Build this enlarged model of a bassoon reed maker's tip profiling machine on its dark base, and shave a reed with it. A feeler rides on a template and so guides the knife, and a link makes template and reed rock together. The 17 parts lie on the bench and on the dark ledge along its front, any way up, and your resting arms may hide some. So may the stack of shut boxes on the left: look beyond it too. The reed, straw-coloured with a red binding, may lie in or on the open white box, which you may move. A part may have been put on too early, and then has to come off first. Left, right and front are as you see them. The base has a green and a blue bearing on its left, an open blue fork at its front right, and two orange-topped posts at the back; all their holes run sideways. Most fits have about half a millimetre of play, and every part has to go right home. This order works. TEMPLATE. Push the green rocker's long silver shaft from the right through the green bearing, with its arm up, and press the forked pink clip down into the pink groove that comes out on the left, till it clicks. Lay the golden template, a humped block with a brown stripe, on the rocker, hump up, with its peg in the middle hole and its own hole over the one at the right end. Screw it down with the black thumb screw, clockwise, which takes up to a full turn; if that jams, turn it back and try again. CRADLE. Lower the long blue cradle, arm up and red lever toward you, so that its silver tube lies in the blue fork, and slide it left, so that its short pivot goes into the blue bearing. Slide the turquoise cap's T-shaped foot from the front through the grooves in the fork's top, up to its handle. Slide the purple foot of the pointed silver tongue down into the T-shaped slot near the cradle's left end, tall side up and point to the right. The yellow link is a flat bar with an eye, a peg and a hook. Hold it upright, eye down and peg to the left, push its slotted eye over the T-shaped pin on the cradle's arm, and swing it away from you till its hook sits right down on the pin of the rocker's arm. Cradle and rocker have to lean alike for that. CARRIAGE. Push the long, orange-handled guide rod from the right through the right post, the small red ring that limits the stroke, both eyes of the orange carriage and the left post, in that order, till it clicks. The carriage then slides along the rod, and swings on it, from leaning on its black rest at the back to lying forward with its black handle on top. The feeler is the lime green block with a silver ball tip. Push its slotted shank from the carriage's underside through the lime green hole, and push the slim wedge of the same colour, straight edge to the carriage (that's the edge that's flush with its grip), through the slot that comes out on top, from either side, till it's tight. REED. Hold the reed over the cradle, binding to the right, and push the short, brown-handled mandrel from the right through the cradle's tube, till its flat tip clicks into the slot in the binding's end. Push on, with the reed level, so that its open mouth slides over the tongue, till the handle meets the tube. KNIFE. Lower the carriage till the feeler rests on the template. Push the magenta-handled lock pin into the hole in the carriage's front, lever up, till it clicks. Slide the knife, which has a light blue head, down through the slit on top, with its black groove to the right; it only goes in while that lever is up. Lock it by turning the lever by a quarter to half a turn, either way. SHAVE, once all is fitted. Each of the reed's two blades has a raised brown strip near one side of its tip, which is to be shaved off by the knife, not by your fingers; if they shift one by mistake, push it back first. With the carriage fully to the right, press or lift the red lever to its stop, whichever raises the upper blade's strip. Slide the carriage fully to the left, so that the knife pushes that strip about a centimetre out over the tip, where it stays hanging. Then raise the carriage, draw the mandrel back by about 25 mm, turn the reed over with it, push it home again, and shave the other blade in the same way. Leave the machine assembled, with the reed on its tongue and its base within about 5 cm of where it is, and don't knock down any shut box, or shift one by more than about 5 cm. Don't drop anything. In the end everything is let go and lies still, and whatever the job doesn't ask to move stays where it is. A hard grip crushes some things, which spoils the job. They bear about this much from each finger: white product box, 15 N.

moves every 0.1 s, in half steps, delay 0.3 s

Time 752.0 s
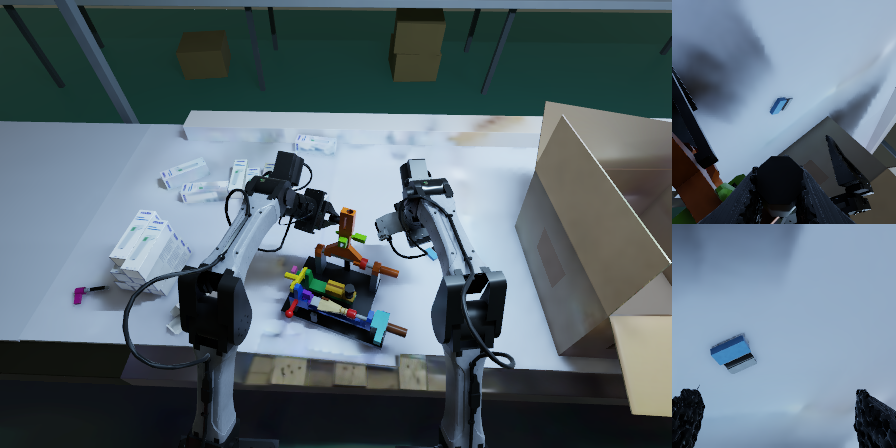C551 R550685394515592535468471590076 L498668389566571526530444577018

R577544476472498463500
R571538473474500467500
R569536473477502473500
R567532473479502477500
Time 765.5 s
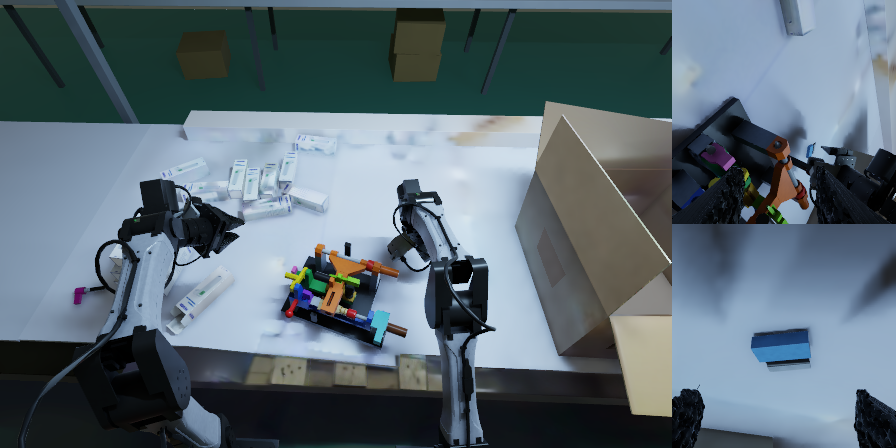C551 R564703392540590518458501591076 L440656375551564557547424544038

L437516529515506517500
L420512534519504521500
L435514531515504517500
L433516529515504517500
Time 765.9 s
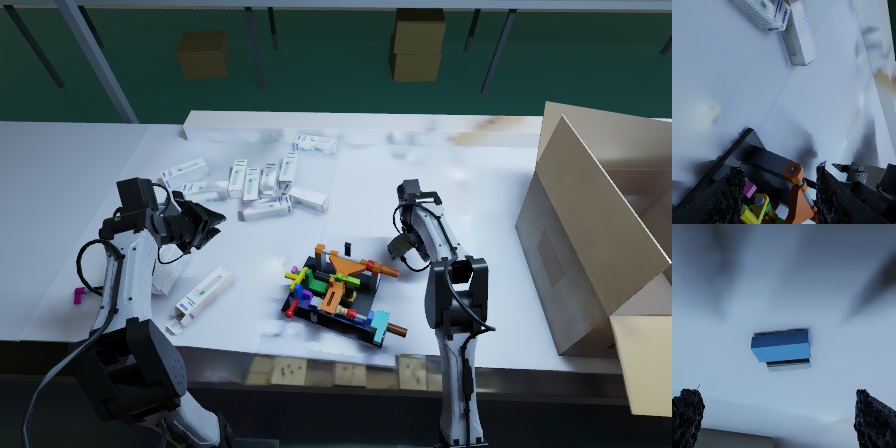C551 R564703392540590518458501591076 L429655377546564562553424538038

L431516529515506519500
L413514530517504523500
L429516527515504517500
L431518523515504519500
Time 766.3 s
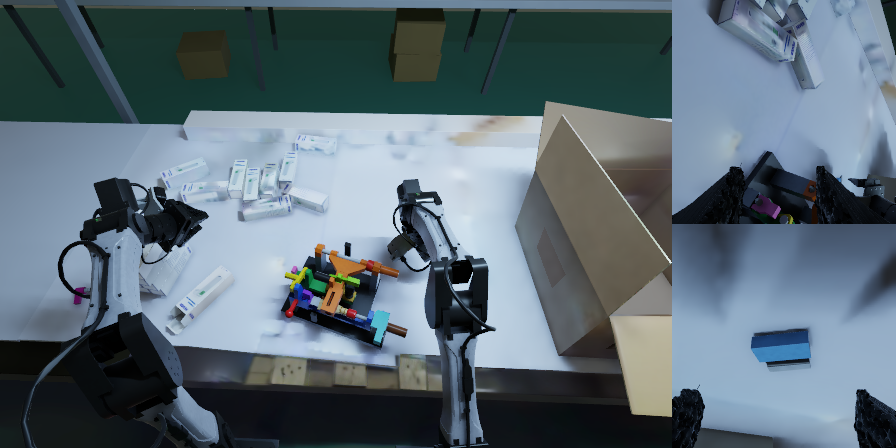C551 R564703392540590518458501591076 L418654379540563567559427533038

L427520522515504521500
L411518522517504525500
L429518523513502519500
L429520521513504519500
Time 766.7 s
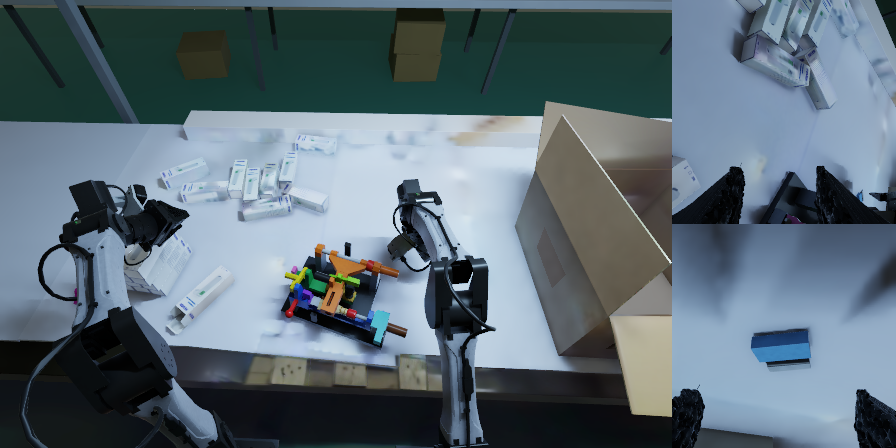C551 R564703392540590518458501591076 L407654380534561571566430528038

L425522518513504521500
L409522516515504525500
L425524514511502521500
L426526512511502521495
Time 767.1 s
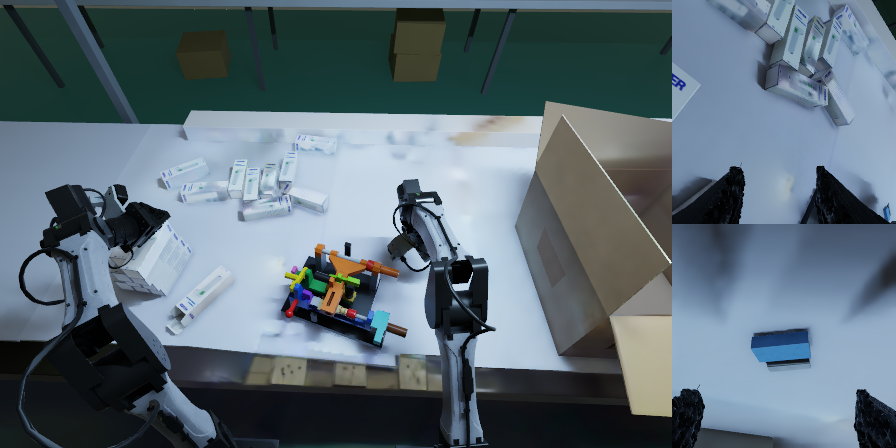C551 R564703392540590518458501591076 L395654380528560575573436525038

L426528510511504523495
L410530508513504525500
L422528510509502522500
L424532506509502522500
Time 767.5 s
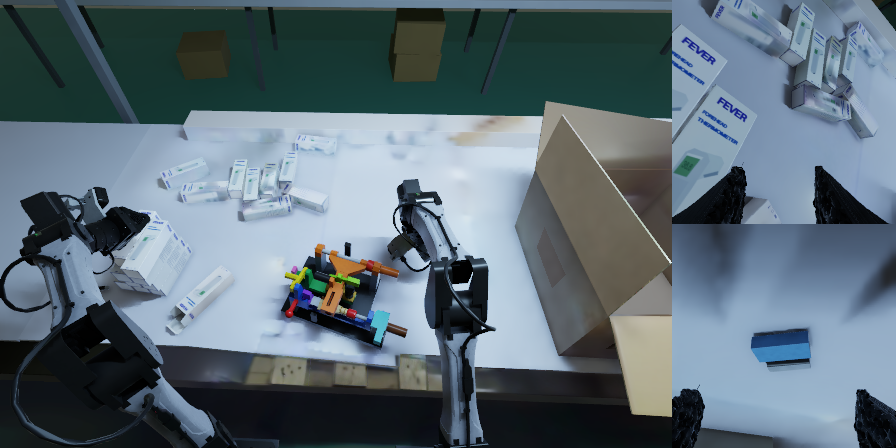C551 R564703392540590518458501591076 L384655378521559578579442522035

L424532504509504524500
L412536500511504527500
L424536504509502522500
L426540500507502522500
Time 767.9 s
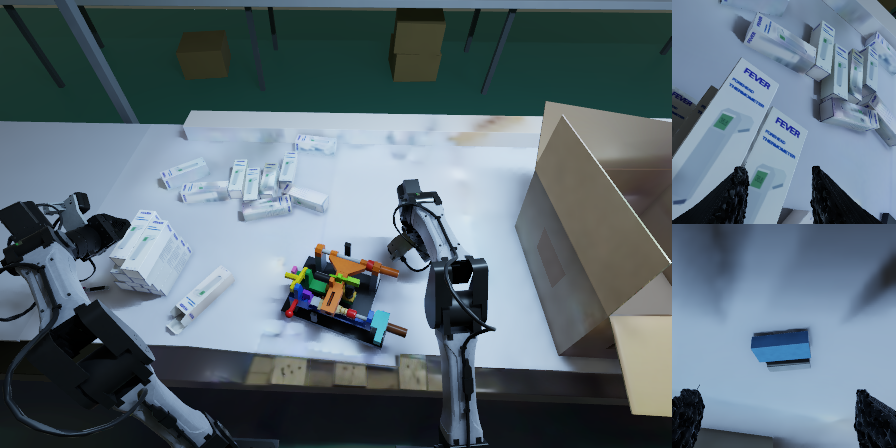C551 R564703392540590518458501591076 L373656376515557581584450520033

L428540498507502524500
L418546492507502526500
L428542496507502520500
L428552492505502520500
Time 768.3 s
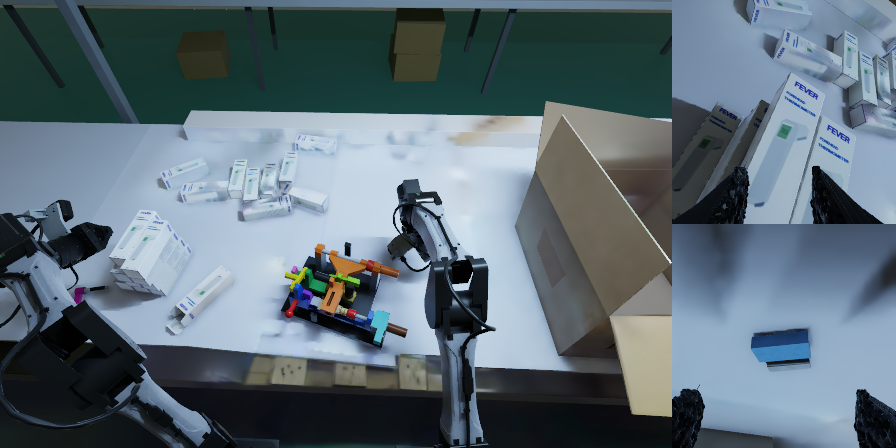C551 R564703392540590518458501591076 L362658373508556582589459519033

L431556491505502522500
L423560486505502524500
L437556489505502518500
L441574485503502516500
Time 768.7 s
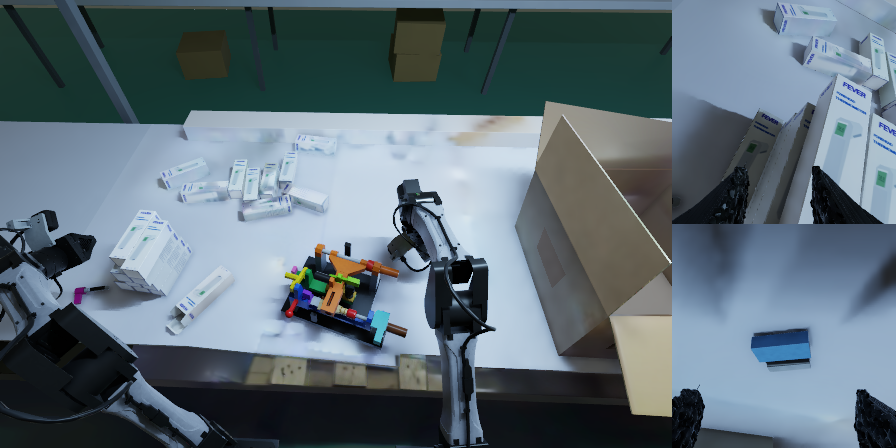C551 R564703392540590518458501591076 L351662369501555584593468520033

L445586483501502516500
L441598477501502518500
L453590482501502512500
L457596480501502512500
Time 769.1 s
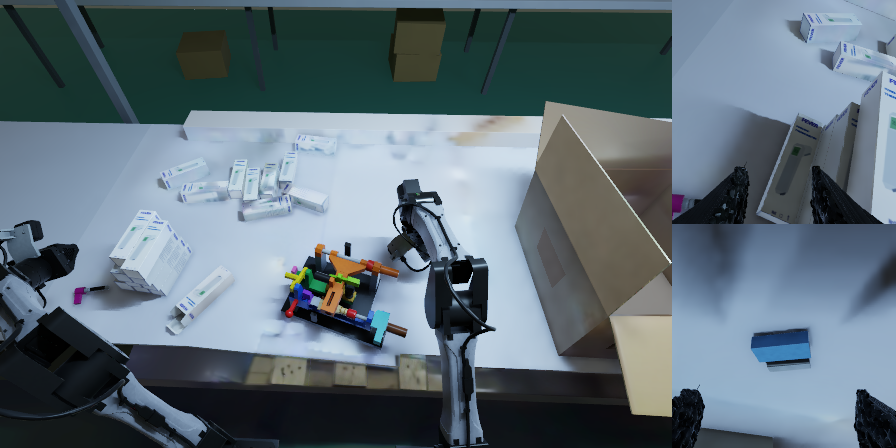C551 R564703392540590518458501591076 L342664365494552585596478520033

L461598478501502512500
L459610474501502514500
L467598480500502510500
L471602475500500510500
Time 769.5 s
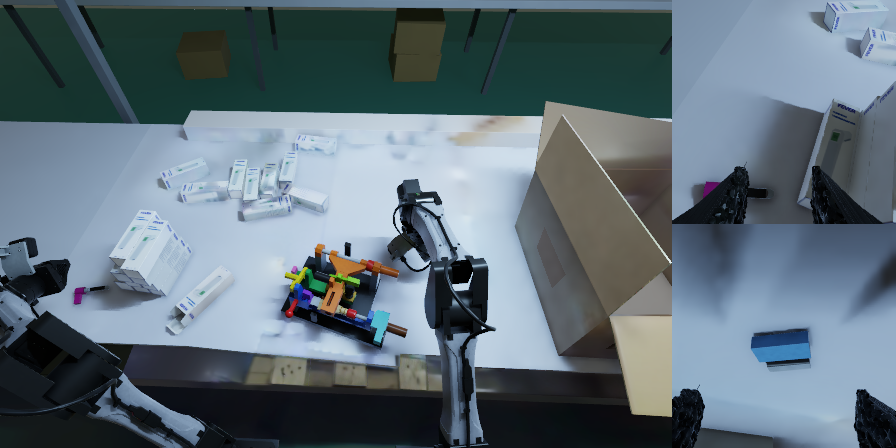C551 R564703392540590518458501591076 L335672359489551585597486521033

L475600473501502512500
L472608467501502514500
L477596475500502510500
L483598473498500510500
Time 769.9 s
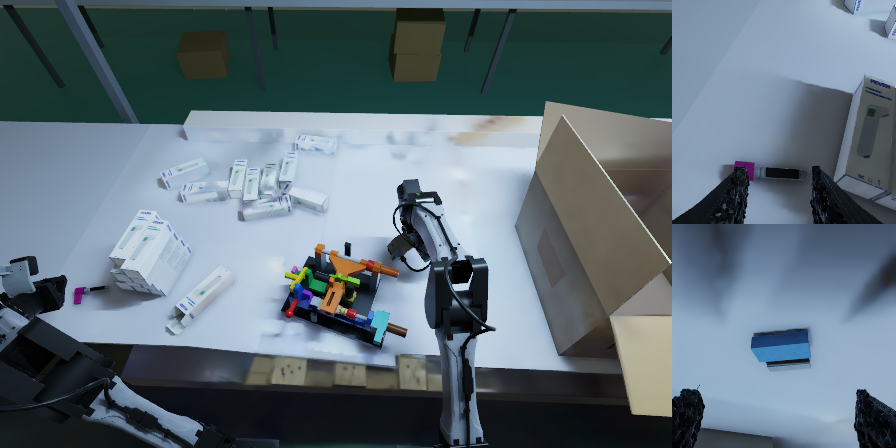C551 R564703392540590518458501591076 L330681354485550585597493521033

L489590477501502512500
L491590476501502512500
L491590478500500508500
L493584480498500506500
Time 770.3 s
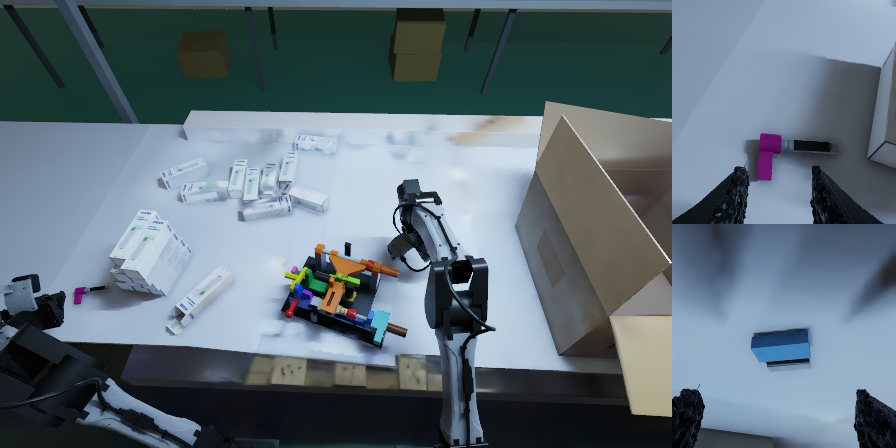C551 R564703392540590518458501591076 L326690348481550585598499522033

L500568490
L502564500
L502564506
L504570508500500498500
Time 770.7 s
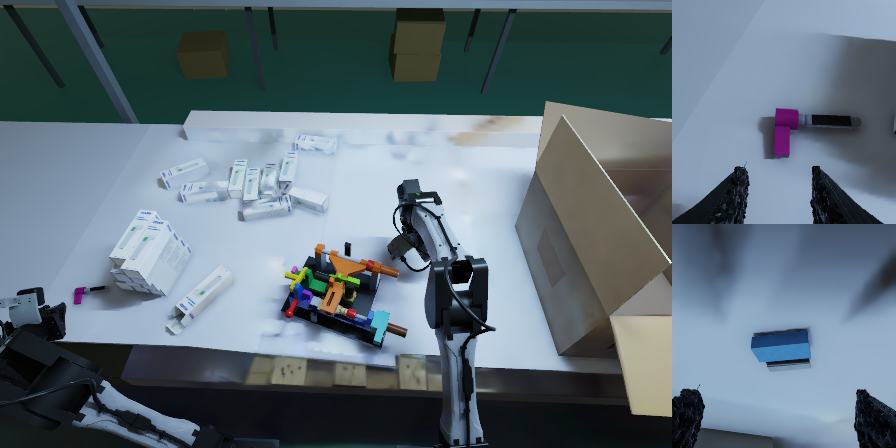C551 R564703392540590518458501591076 L324697344478548585597505523033

L504572510
L505570512
L505568512
L507566512
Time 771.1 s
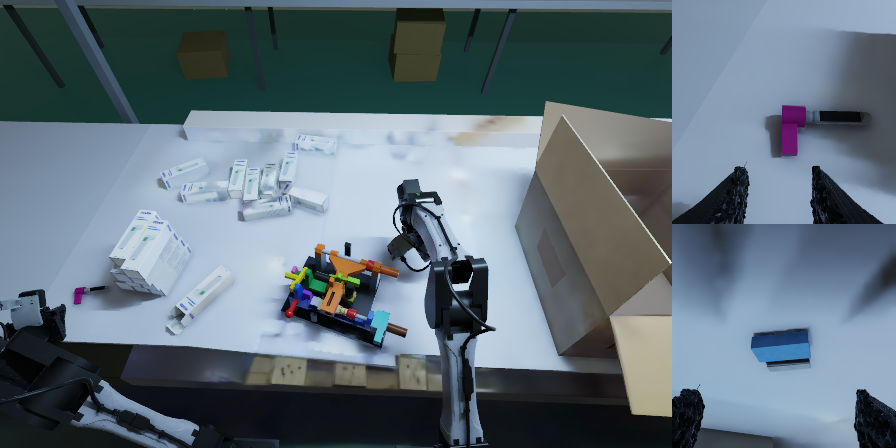C551 R564703392540590518458501591076 L323699345477547585597508522033

L506558508
L506550508
L506548508
L508548508
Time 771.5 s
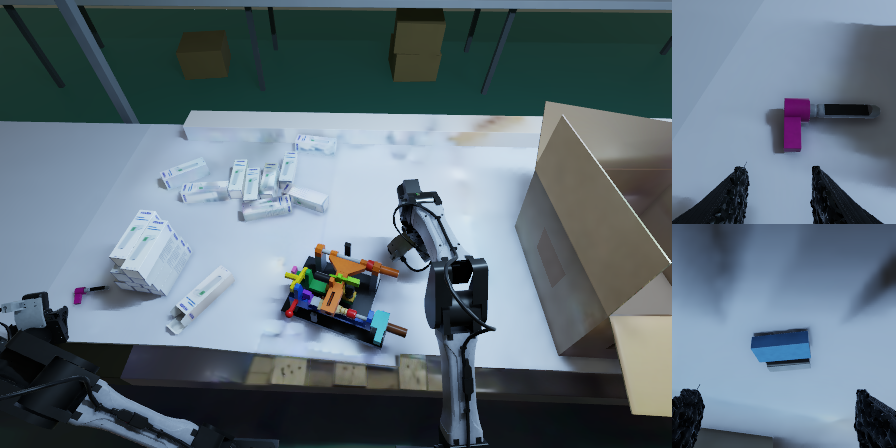C551 R564703392540590518458501591076 L322702345476547585597509522033

L508548508
L510544506
L510532504
L506516502
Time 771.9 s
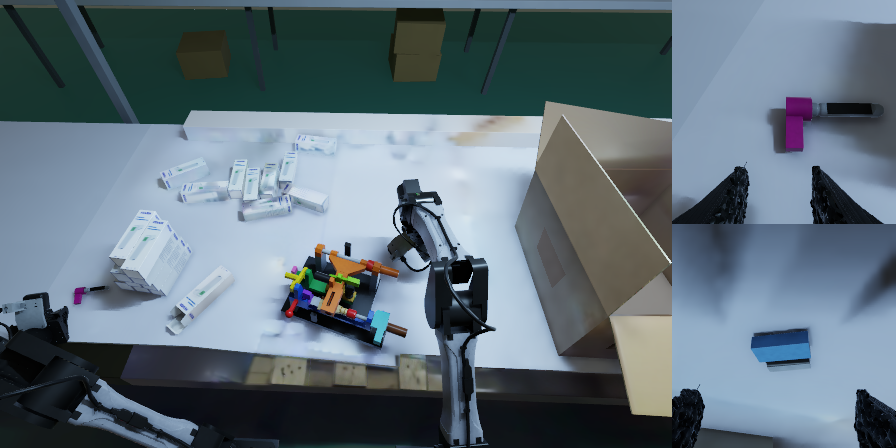C551 R564703392540590518458501591076 L322703345476547585597509522033

L500504500
hold
hold
hold
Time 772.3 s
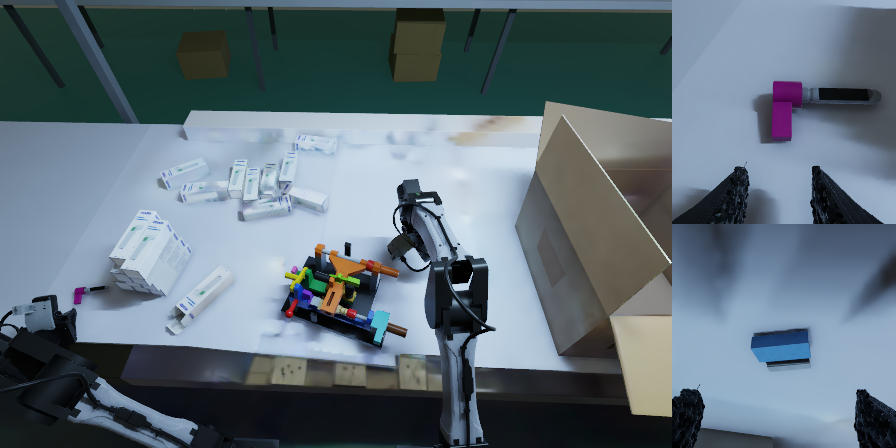C551 R564703392540590518458501591076 L323708346478548585597507522033

hold
hold
hold
L500504508500502502495
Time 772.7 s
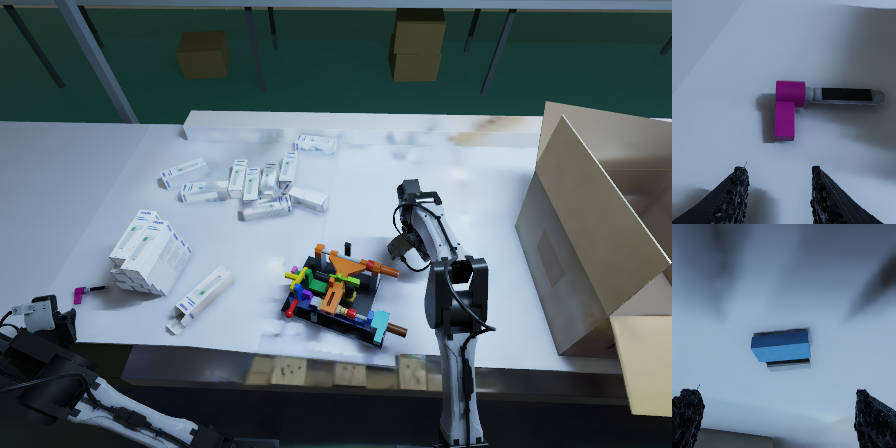C551 R564703392540590518458501591076 L323708346477548585597507523033

L499506516502502502495
L497508524504504502495
L493510528
L489504531
L482492533506502506500
L476484533506500508500
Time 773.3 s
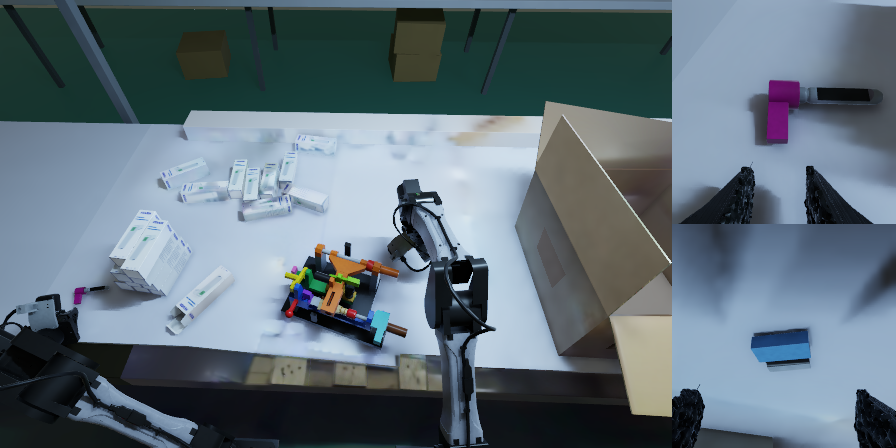C551 R564703392540590518458501591076 L324710348478548585597506522027

L473484531506500508500
L477486523504500508500
L479488521504500506500
L479488521502500506500
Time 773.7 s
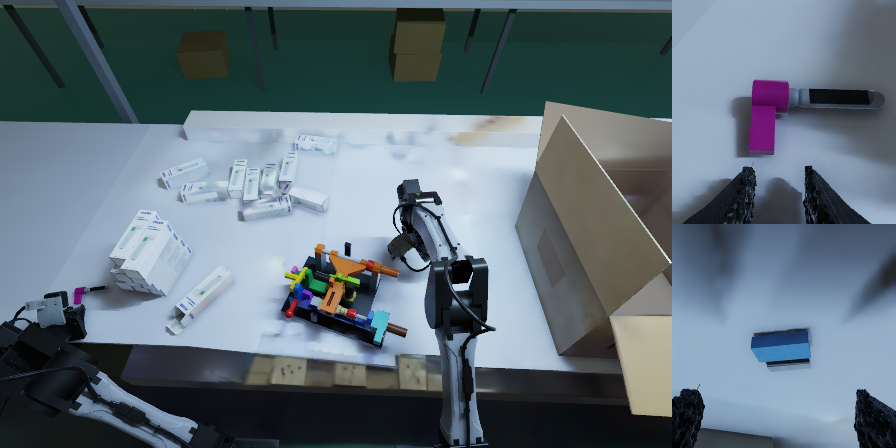C551 R564703392540590518458501591076 L324713352480548586598504521027

L479488521502500506500
L479488523502500506500
L481492523502498506500
L481494521502498506500
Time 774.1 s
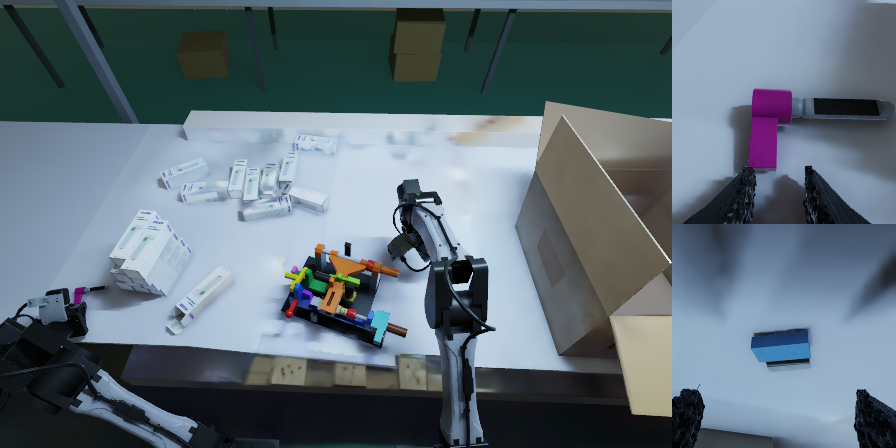C551 R564703392540590518458501591076 L323714354480547586598504520027

L485492517
L485494511
L486494507
L486494507
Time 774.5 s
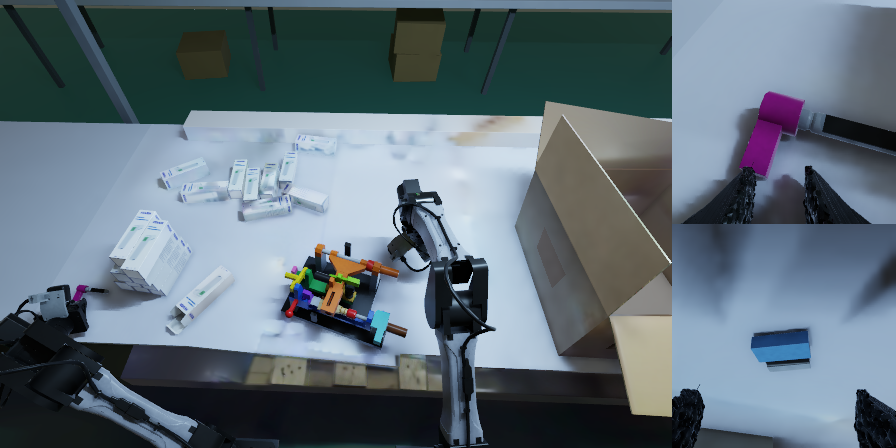C551 R564703392540590518458501591076 L322714357479547586598505521027

L486494507
L486494507
L490494504
L494494502
L498494502
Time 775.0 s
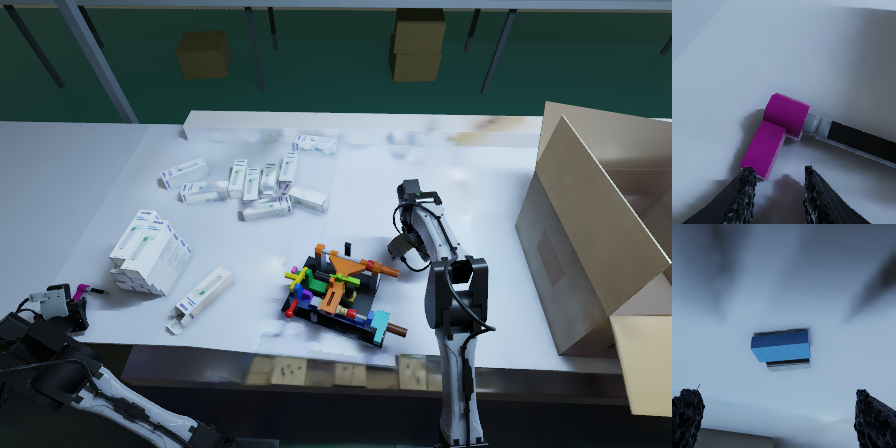C551 R564703392540590518458501591076 L321714358479546586598506521027

L498494502
L500496500
hold
L500498500500502500485
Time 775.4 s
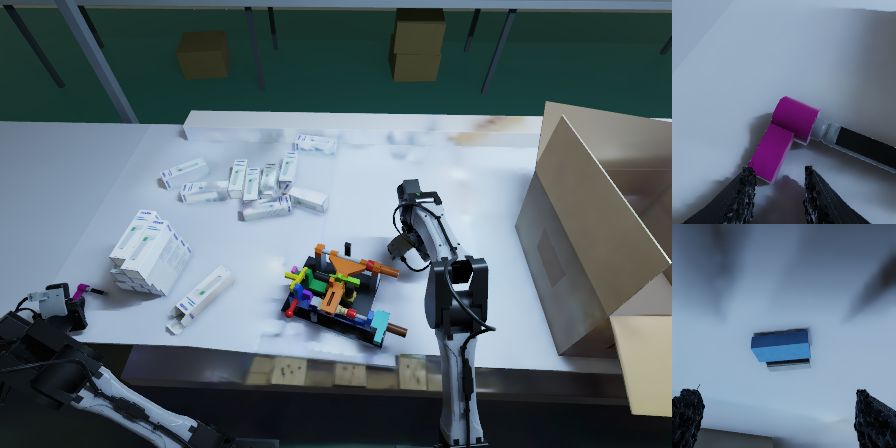C551 R564703392540590518458501591076 L321714358478546586597507521027

L500498500500502500485
L500498500500502500493
L504502498
L504504498
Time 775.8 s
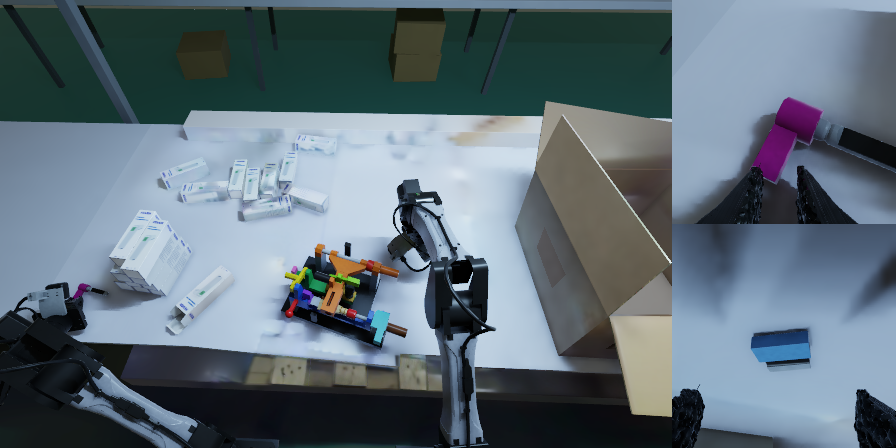C551 R564703392540590518458501591076 L320713358478546586597507521016

L504504498
L504504498500500498488
L504502498500500498488
hold
L502504498
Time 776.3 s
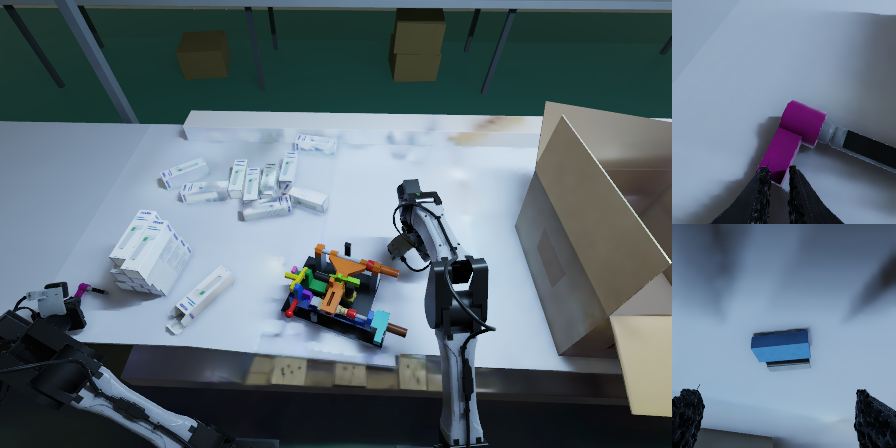C551 R564703392540590518458501591076 L320713358478546586597507521007

L502502498
hold
hold
hold
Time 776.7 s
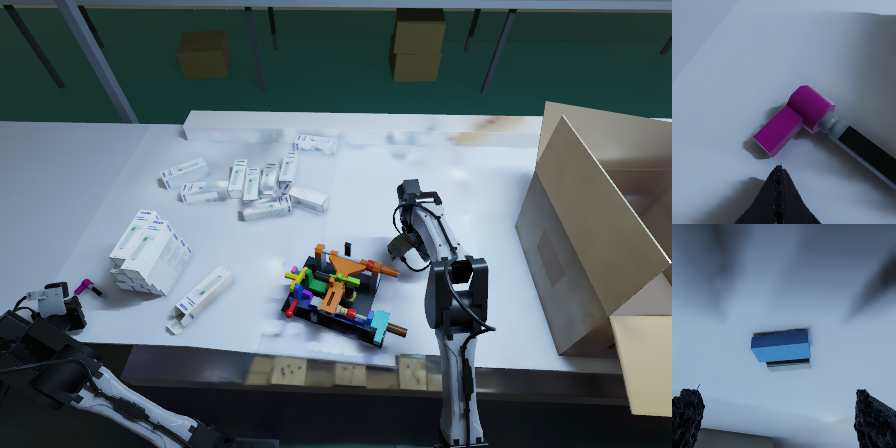C551 R564703392540590518458501591076 L320713358478546586597507521000

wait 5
L505494486
L509488474
L514480463500502500514
L510468455500500502506
L506466462
L504462466500500504518
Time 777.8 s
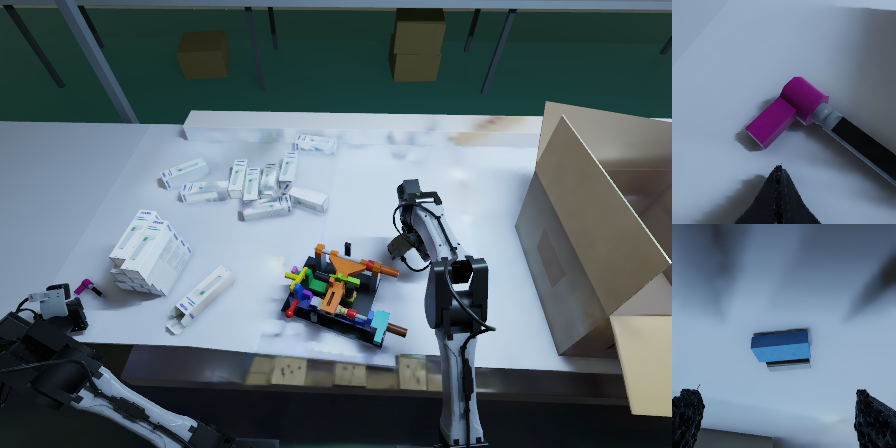C551 R564703392540590518458501591076 L322714357479546586598506520001

L503458472500500504524
L503456474502500504513
L501456480
L501454482502502508509
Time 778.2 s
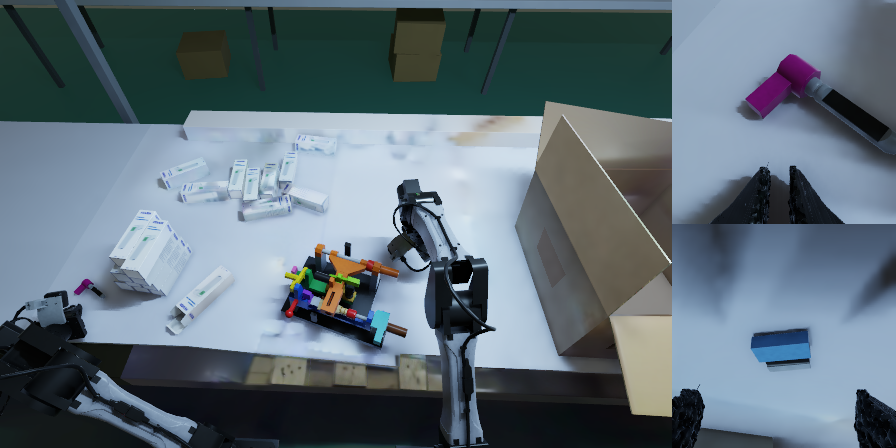C551 R564703392540590518458501591076 L323714352480547586598504521019

L499452482502502508509
L501448480502502508505
L499446478502500508500
L499446482502500510500
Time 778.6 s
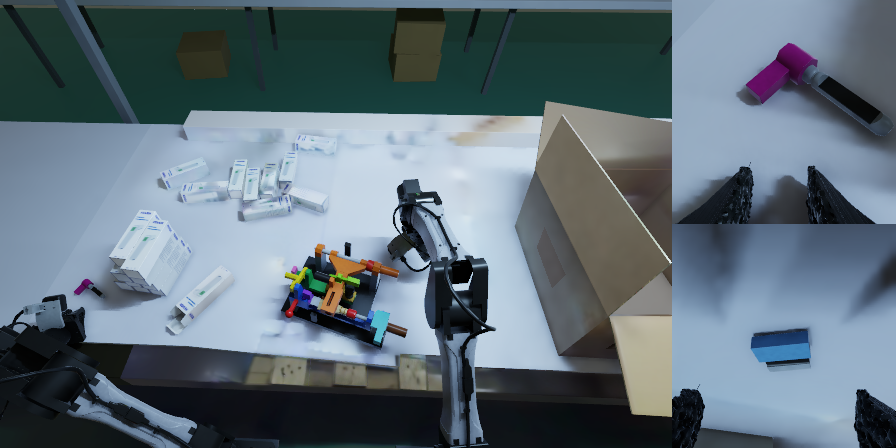C551 R564703392540590518458501591076 L324714350480547586598503521032

L495446488504500510500
L494446494504502510500
L494448496504502510500
L494448496504502510500
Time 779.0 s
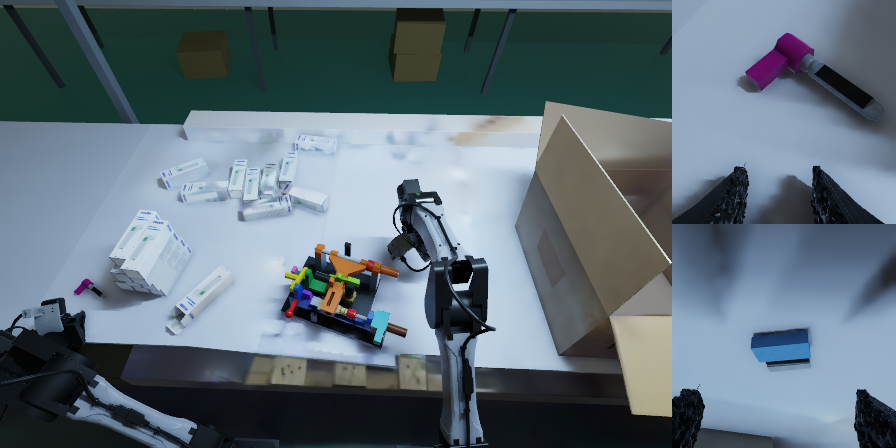C551 R564703392540590518458501591076 L325714347480548585598502521034

L492446496505502512500
L492450498505500512500
L494466498502500508500
L500490500
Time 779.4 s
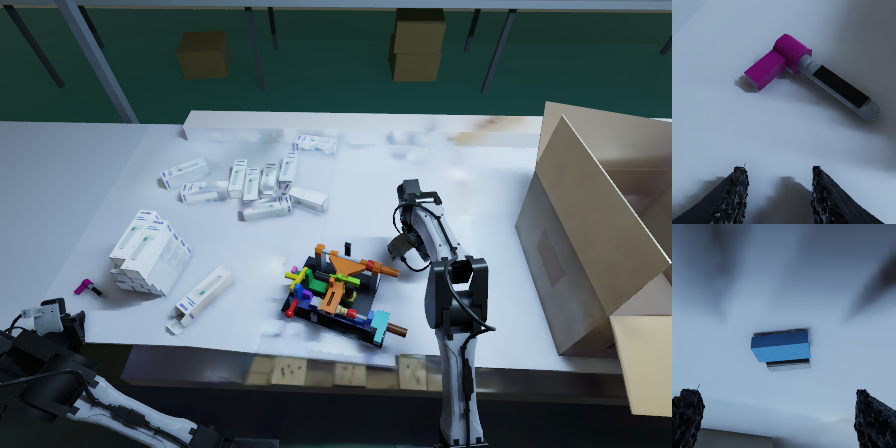C551 R564703392540590518458501591076 L325713347480548586598503521034

L502506500
L502510500
L500510500
L500508500
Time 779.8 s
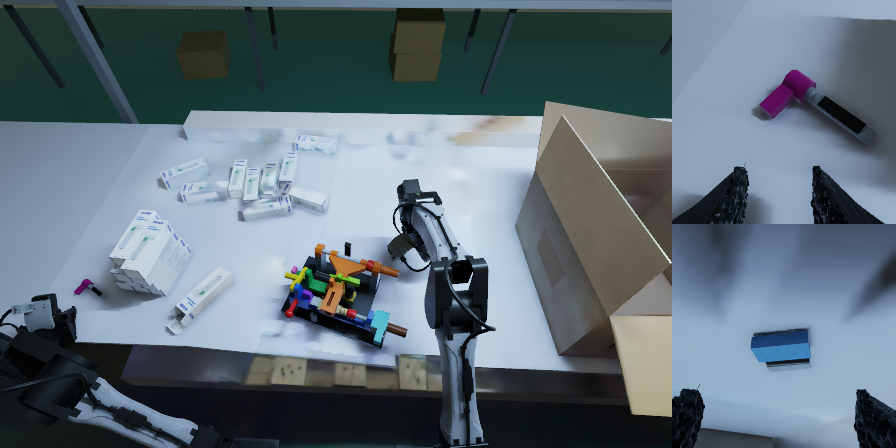C551 R564703392540590518458501591076 L324706347478545587598507521034

L500508500
L500508500
L500508500
L500508500
L500506500
L500506500
L500510506496494494500
L501512514491488488500
L503516522487478481500
L505516530481468473500
L510512534479464471500
L507504528479460473500
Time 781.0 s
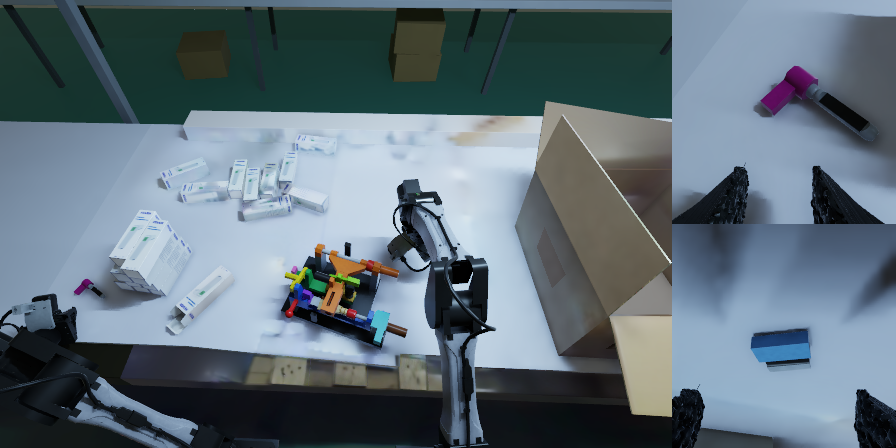C551 R564703392540590518458501591076 L323707347477547585597506523034

L499488518481458479505
L493476512481456483505
L490466510483456489500
L492466510486458491500
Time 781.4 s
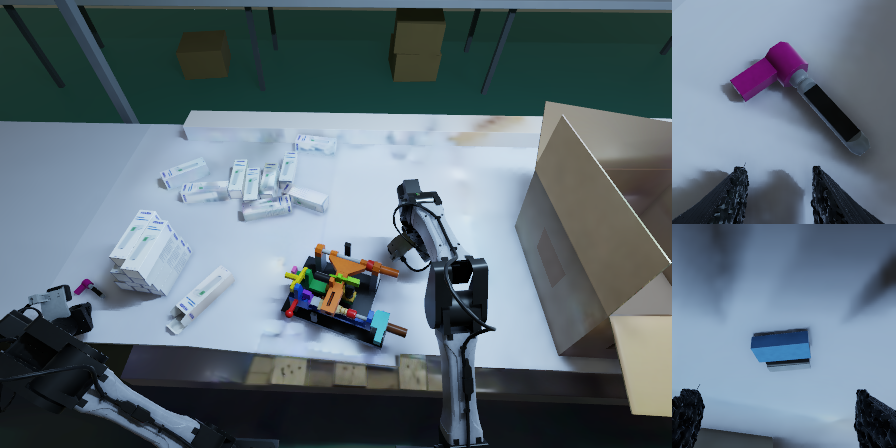C551 R564703392540590518458501591076 L328713352475559577594495534035

L494464510488460493500
L494464506488462495500
L496462504490464494500
L496460504490464496500
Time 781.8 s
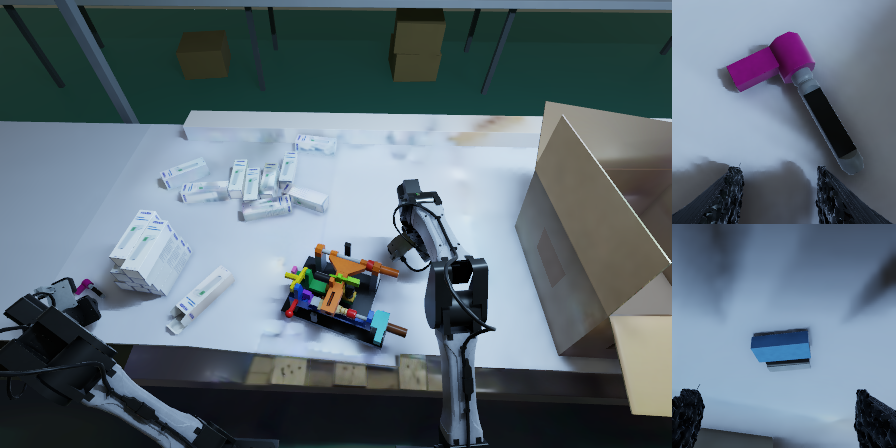C551 R564703392540590518458501591076 L329714354469568566586492550038

L496458504490464498500
L496456506490464500500
L498452506492462502500
L498448504492462504500
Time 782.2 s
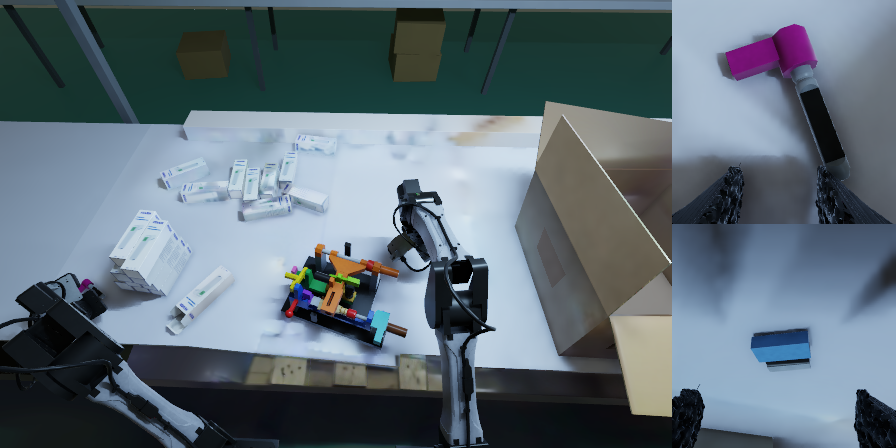C551 R564703392540590518458501591076 L331714355464574557578491562039

L498444502492460506500
L498440500494460508500
L494438500494462510500
L494436498496464510500
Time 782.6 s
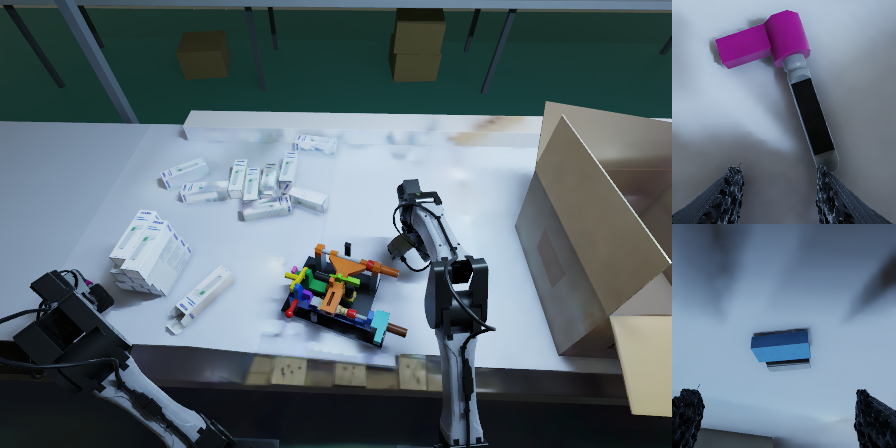C551 R564703392540590518458501591076 L334714357460579547570493572039

L488442497498472510500
L482444497501478512500
L478444499503484512500
L478444503503488512500
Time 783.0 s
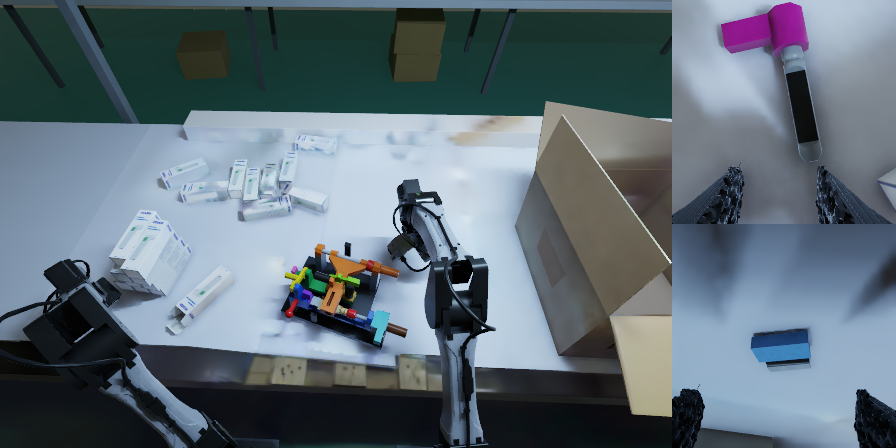C551 R564703392540590518458501591076 L337713357455581537560497580039

L480444505505490512500
L480442507505490514500
L482448509505492512500
L488464509502496508500
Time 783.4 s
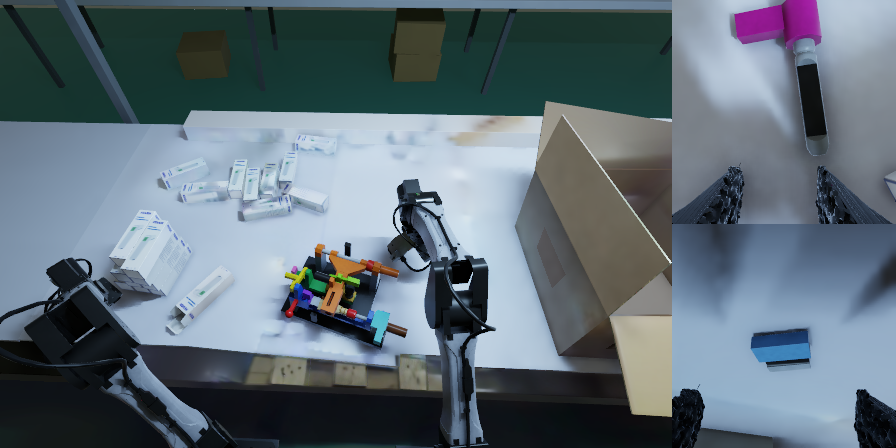C551 R564703392540590518458501591076 L337713356453582534556498583039

L494486504
L502506496
L504514496
L504512498
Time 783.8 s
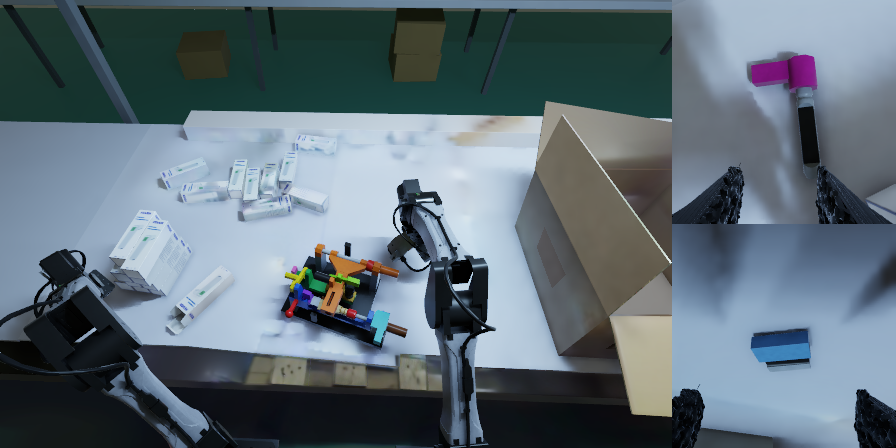C551 R564703392540590518458501591076 L334704357447577535554499584039

L502510498
L502510500
L502508500
L502508500
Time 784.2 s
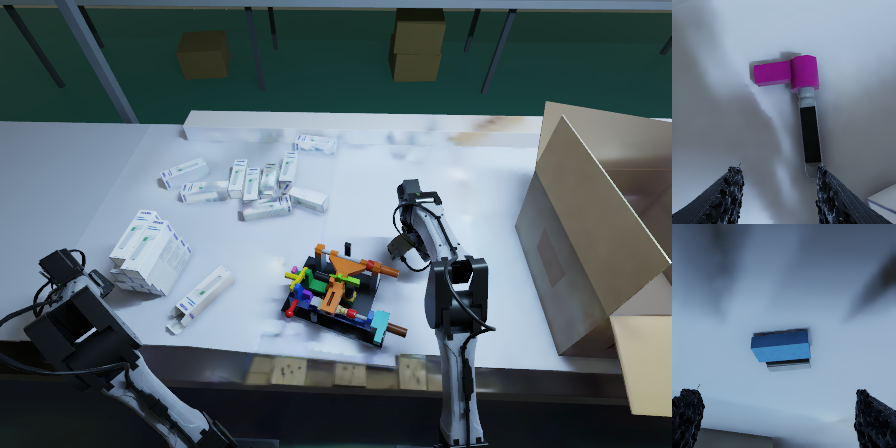C551 R564703392540590518458501591076 L334705357447578534553500585039

L502508500
L502508500
L502508500
L503514514500494500495
L503518528502488498495
L502522538502484498494
L496530540502482498500
L489540523498484498500
L484548509496488496500
L482548501496492496500
